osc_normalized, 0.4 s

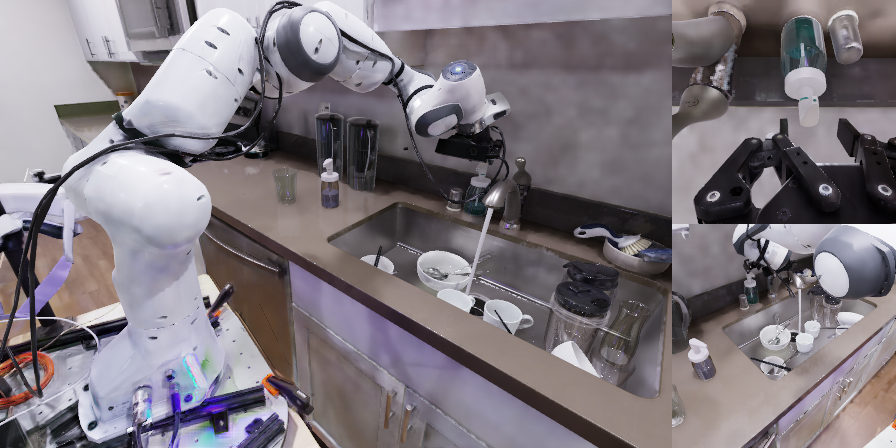R 891 12 190, 68 11 -72, -16 99 0, 55. Camera -22 -492 468, 53 71 -46, 80 -60 -1

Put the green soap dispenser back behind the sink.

[-0.082, -0.007, 0.088, -0.004, -0.002, -0.002, -0.25]
